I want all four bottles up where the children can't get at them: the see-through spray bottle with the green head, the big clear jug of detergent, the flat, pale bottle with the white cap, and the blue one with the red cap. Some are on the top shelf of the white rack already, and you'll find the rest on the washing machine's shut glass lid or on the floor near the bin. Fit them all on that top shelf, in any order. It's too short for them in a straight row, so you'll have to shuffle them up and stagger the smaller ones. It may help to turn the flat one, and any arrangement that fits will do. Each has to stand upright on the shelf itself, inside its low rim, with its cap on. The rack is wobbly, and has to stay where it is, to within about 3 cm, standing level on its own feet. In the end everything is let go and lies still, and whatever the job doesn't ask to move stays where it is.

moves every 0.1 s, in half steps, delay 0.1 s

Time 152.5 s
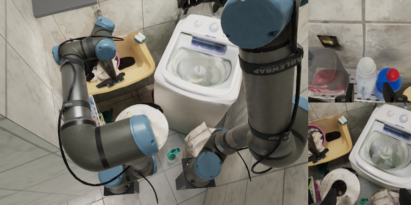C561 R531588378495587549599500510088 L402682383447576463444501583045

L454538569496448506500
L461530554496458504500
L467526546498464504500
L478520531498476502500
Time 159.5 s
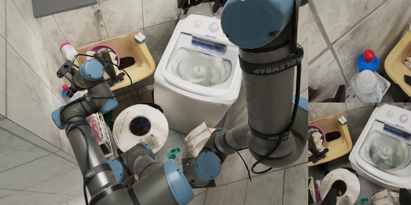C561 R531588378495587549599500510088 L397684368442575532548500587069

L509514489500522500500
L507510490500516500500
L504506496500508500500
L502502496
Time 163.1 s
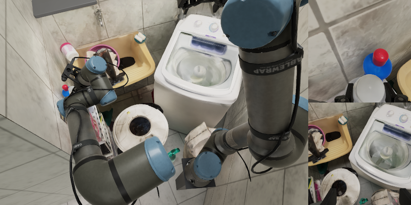C561 R531588378495587549599500510088 L390697373435576504506500600045

L505500508500446500490
L505502510500446500490
L505502512500446500490
L505502514500446500490
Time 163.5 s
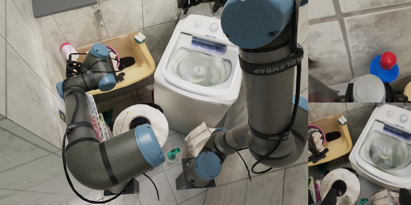C561 R531588378495587549599500510088 L391697375437576483473500596045

L503502516500446500490
L501502520500448500490
L501502522500450500490
L501502522498452498490
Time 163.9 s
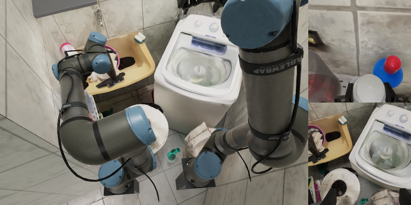C561 R531588378495587549599500510088 L391697378446576463443499582045

L499502520498456498490
L497504518500460500490
L495504518500466500490
L495504518500468500490
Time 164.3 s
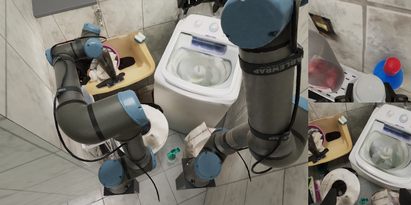C561 R531588378495587549599500510088 L391697382457576451424499565045

L495504520498468498490
L495504520500468500490
L495506520500468500490
L495506518500470500490
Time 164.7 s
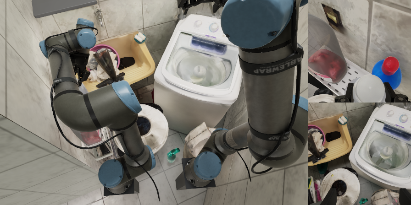C561 R531588378495587549599500510088 L390698386468576444413499549045

L495510512498478500490
L498514506498488500490
L498512502
L500506500
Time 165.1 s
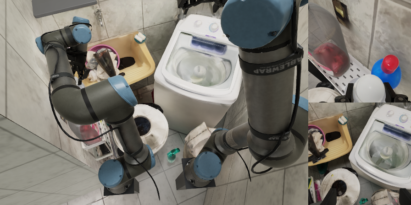C561 R531588378495587549599500510088 L389699387473576440408499540045

hold
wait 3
L500504500
L500504500500500500523
L500502500500500500523
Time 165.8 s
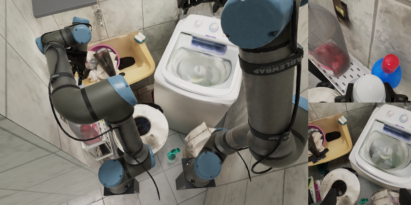C561 R531588378495587549599500510088 L389699387474576440408499540045

L500502500500500500523
L500500500500500500516
hold
hold
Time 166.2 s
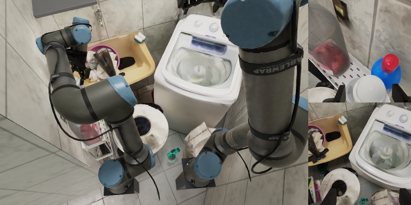C561 R531588378495587549599500510088 L389700387473576440408499540068

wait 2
R496514506496498498500 L503488508
R493528512494494498500 L509476519
R485562523488488493500 L517448541
R478584531485482491500 L527432554
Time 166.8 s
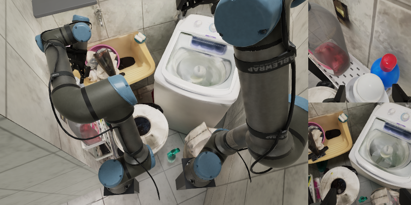C561 R530592379495588547599499512088 L390697389474576440408499540068

R471616540477476489485 L539400551500514500500
R469630548473472486485 L548384535500526498500
R467646550473468486486 L554374497500546498500
R467648548473466486500 L554376467502556498500
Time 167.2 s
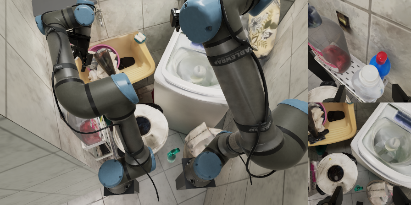C561 R524615388496595531595494530073 L398677397467576444414500552068

R469652540475464488500 L558380444502564498500
R472652538475462488500 L560382446502564498500
R476654531477458491500 L564386446502562498500
R478656527476456493500 L566388446502560498500
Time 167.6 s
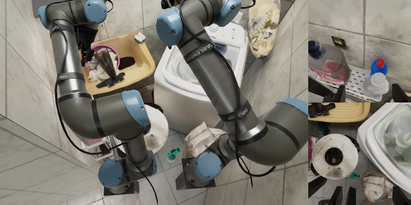C561 R519643394498599515585494553073 L409656388449577462441501581068

R483658517478454493500 L569390448502560498500
R485658513480452495500 L571390450502558498500
R490658505482450495500 L577392453500558500500
R492658503484448497500 L577394453500556500500
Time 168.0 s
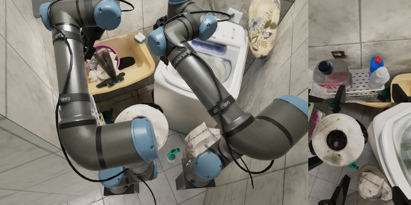C561 R516671397499600502565500576073 L421636379440578484474500597068

R496660496486448497500 L581396453500556500500
R498660494486448499500 L583396453502554498500
R503660486488448499500 L587398455500552498500
R505658484488446501500 L589400458500552498500
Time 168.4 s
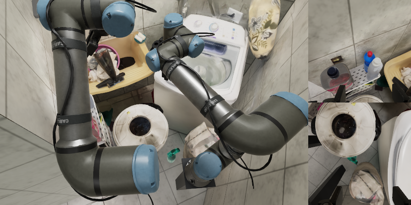C561 R516700396501600493537506593073 L436618371438579505508500600068

R509658479492446501500 L589406460500548498500
R509658477492448501500 L589410462500546498500
R514656471494450504500 L580422467500540498500
R516656467492450503500 L574430471498538498500
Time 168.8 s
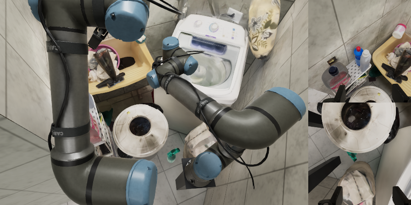C561 R518728392503599489505511599073 L452601364443579522536500593068

R522654461494452506500 L560446478500530498500
R527652460496454504500 L551452481500524500500
R531650454498458506500 L535470488500516500500
R535648450498460506500 L525476490500512500500
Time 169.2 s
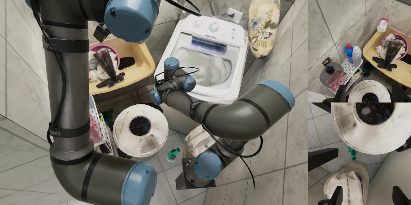C561 R522755385503599487476514596073 L462593360448580531551500586068

R542646445498466508500 L510490495500506500500
R544642445498468508500 L506494496
R546640441499474508500
R546640439499476508500
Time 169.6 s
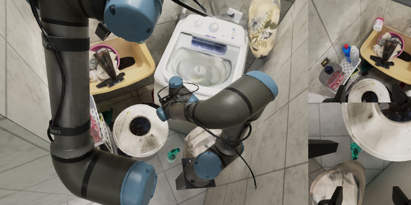C561 R529781375501599486456513589073 L463591360449580532553500585068

R546640435500480506500
R542640435498482506500
R536640434496488506500
R532640434494492506500
